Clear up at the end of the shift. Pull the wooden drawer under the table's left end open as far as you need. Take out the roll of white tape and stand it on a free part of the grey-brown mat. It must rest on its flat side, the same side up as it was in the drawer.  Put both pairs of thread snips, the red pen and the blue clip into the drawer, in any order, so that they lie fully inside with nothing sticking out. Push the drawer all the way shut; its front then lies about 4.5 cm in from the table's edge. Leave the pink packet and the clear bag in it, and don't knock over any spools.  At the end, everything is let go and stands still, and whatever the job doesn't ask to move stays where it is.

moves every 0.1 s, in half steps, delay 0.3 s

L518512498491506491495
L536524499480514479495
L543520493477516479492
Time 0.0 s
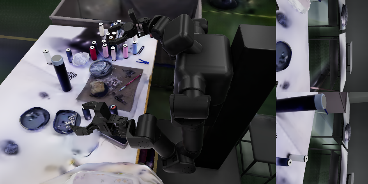C550 R447711534405529487486500599108e569736509 L426710394408526529530500595108e548741362

L543518493474516481493
L543522491476518483491
L522514485484504484493e448432368
L525518479481502477500e433408362
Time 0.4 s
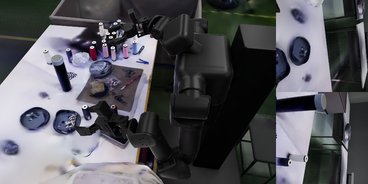C550 R447711534405529487486500599108e569736509 L435717395417544535543508590101e542738352

L541520481473510472494e425388359
L558524475468514468495e430354342
L569530468462518463491e438326339
L575538465459520460493e446308354
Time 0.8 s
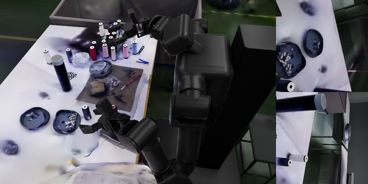C550 R447711534405529487486500599108e569736509 L440721397424554536549513586093e535726333

L569544465458518464490e456310387
L552542472465516473493
L554540489471518478491
L552534489470518480493e457414492
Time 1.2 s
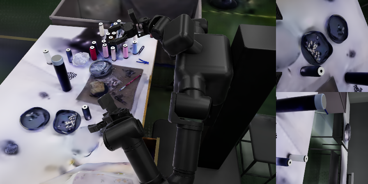C550 R447711534405529487486500599108e569736509 L452727393442576529564520575084e526701313

L552532489472518482490e448464513
L552534487470520482493
L553534495472522482490
L551534494472522482493
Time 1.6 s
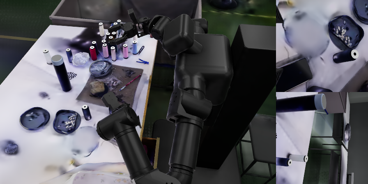C550 R447711534405529487486500599108e569736509 L464735390458589518576523561074e517682308

L554534491472522484490e450478526
L556536489472522484493e452472526
L558534487472522486490
L560536490472522486493
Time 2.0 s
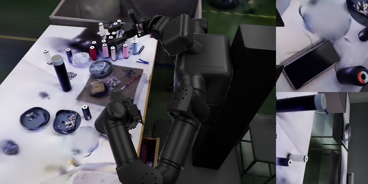C550 R447711534405529487486500599108e569736509 L476742389472596505587523543064e506681314

L560536488470522486490
L560534486469524488493
L559534483471526490491
L559532483473524490493
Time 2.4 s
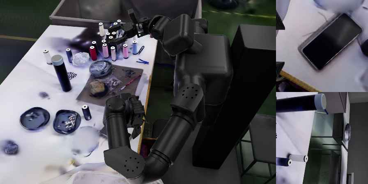C550 R447711534405529487486500599108e569736509 L488749387481598489595521525053e496676322

L552528485475522491492
L548526486477520491494
L542522489481516493494
L536518490483514494500e465478568
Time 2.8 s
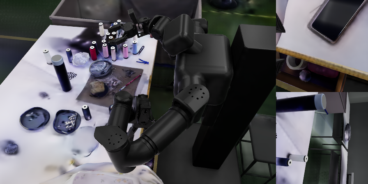C550 R447711534405529487486500599108e569736509 L500755384485595473598517505044e485670334

L521510493490508497500e478470548
L511508493492508499500
L515510494490508497500
L515508496494506497500
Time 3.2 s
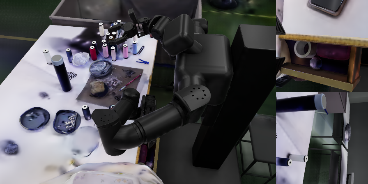C550 R447711534405529487486500599108e569736509 L507759383486592464599513494038e478667346

L512508498494504499500e489470541
L512508498494504499500e485462553
L505502495494506499500
L509504495494506499495
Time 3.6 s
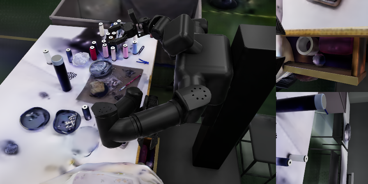C550 R447711534405529487486500599108e569736509 L510761382486591461599510490038e476665352

L510506497494506499495e492478543
L510506497496504498500e494470546
L504502497496504499500
L502502496
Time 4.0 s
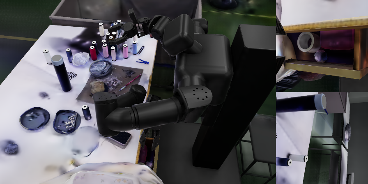C550 R447711534405529487486500599108e569736509 L512762381486589458599509485035e474661360

hold
hold
hold
L501526494499504496500
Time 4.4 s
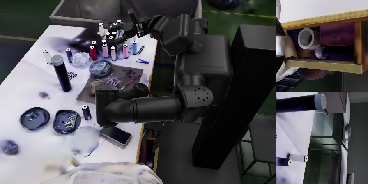C550 R447711534405529487486500599108e569736509 L513762381485589456598508483034e473659365

L500550486499508492500
L505562480498508488500
L505564478498506488500e501554494
L505564480497506490500e502552498
L503560478495506489500
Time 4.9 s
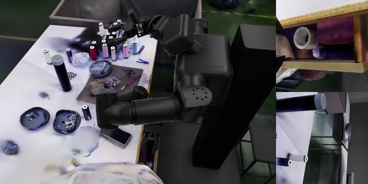C550 R447711534405529487486500599108e569736509 L512771379487589457598504478034e473665365

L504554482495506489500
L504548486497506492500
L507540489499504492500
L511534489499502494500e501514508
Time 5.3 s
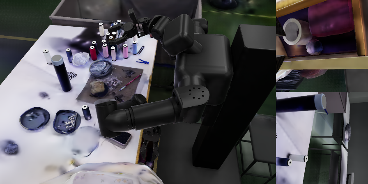C550 R447711534405529487486500599108e569736509 L512783375491589455596496473034e474675364

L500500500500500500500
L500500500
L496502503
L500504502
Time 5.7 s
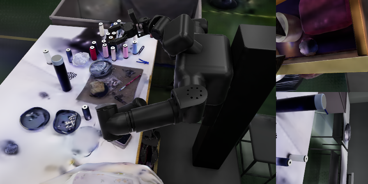C550 R447711534405529487486500599108e569736509 L512788374492589455595494471033e474680364

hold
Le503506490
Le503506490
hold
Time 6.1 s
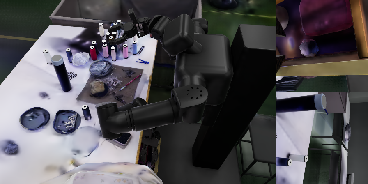C550 R447711534405529487486500599108e569736509 L512789374492589455595494471033e474679365

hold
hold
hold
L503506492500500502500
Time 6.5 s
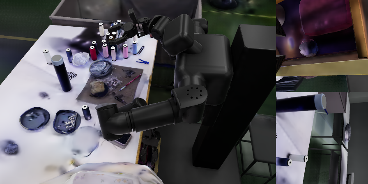C550 R447711534405529487486500599108e569736509 L512789374492589455595494471033e474680364

L508512483499502504500
L521508480
L528502485e499498508
L528500489e499496510
L522498489
L517498492
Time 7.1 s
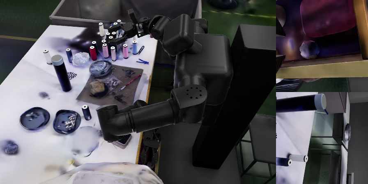C550 R447711534405529487486500599108e569736509 L513790372489589456595497470033e474681364

L517498492
L519500492
L521500493
L523500493
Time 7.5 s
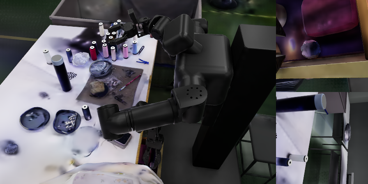C550 R447711534405529487486500599108e569736509 L516790371489589456595497470033e474681365

L521500493
L515498494
L511498495
L508500497
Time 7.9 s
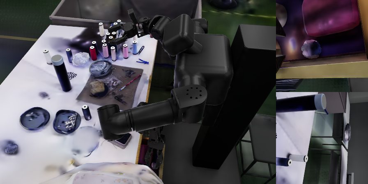C550 R447711534405529487486500599108e569736509 L518790371489589456595497470033e474682365

L508500497
L506500497
L506498497
L504498499
hold
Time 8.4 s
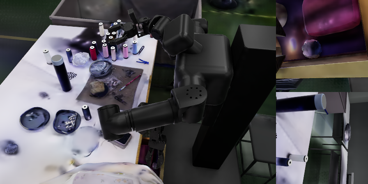C550 R447711534405529487486500599108e569736509 L519790370489589456595497470033e474682365

hold
hold
L486502486497512506500
L471504472493526511500
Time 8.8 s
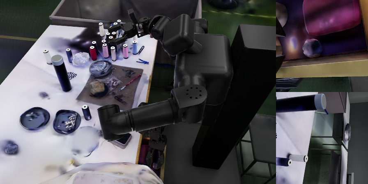C550 R447711534405529487486500599108e569736509 L519790370489589455595496470032e474682366

L462504467490534515500
L460504465490536515500
L458506462490534515496
L456506462488534515500
L454506462486534514495
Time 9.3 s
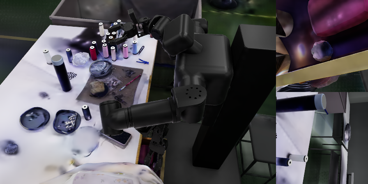C550 R447711534405529487486500599108e569736509 L513790364472585455587502450032e474684373

L455504460484532514500
L462512467489522511500
L467520474495514507500
L470524482499506504500
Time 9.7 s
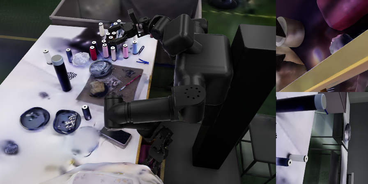C550 R447711534405529487486500599108e569736509 L505791356453577456572504431028e476688380

L476526483
L500500500500500500500
L500500500500500500500
L494502497
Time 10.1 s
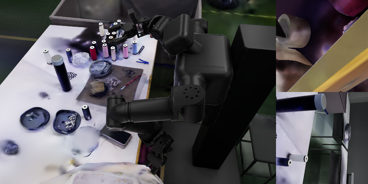C550 R447711534405529487486500599108e569736509 L503793352450575456568502426028e477691382

hold
hold
L496500501
L490500501497506506500
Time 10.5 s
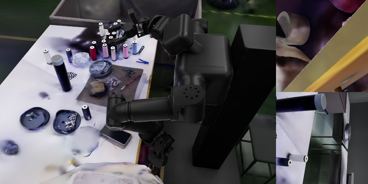C550 R447711534405529487486500599108e569736509 L503793352450575456568502426027e477692383

L484500500495510511500
L486502500493510511500
L484504498493510509494
L482506500495510509494e510518517
L488504498497506506500e505512505
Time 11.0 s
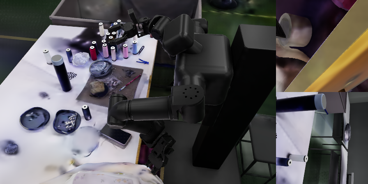C550 R447711534405529487486500599108e569736509 L501793352444570456564502423027e478694386

L490506499
L490508499
L488510496
L489510495
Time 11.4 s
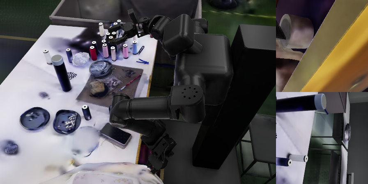C550 R447711534405529487486500599108e569736509 L499794351440567457560503420022e480697388

L489508495
L491508495
L491510495e501508480
L489510495e501508480
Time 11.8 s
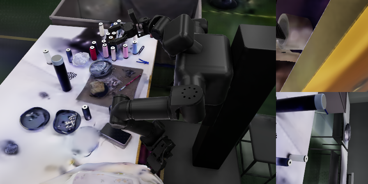C550 R447711534405529487486500599108e569736509 L497795350440567457560503420022e480697387

L492506499
L500500500
L500500500500500500500
hold
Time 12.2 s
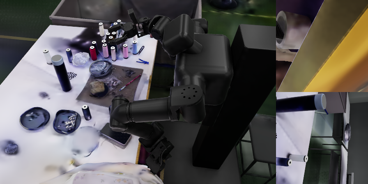C550 R447711534405529487486500599108e569736509 L496797349440567457560502420022e480698385

hold
hold
hold
L498500502500500500479
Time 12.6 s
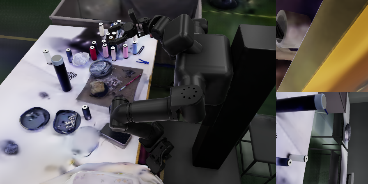C550 R447711534405529487486500599108e569736509 L497797349440567457560502420022e480698385

L498500502500500500479
L498500502500500500486
L498500502502500500490
L498500502502500500490
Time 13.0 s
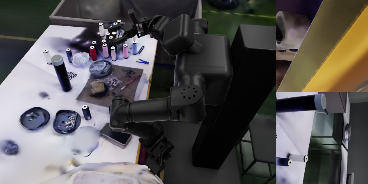C550 R447711534405529487486500599108e569736509 L497797349440567457560502420011e480698384

L500500502500500500490
L509492507
L516484514500496500490
L526478517500492500490
